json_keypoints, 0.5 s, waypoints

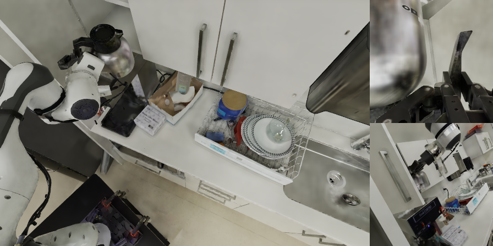R 522 387 631, 43 86 -26, -86 48 16, 18. Camera 338 -293 1185, 34 29 -89, 64 -77 -1
{"arm": {"points": [470.3, 283.7, 662.1, 538.6, 378.0, 627.6, 505.6, 396.4, 633.6]}}

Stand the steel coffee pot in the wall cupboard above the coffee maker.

{"arm": {"points": [488.4, 329.5, 666.5, 552.3, 426.4, 634.3, 535.2, 436.6, 637.4]}}
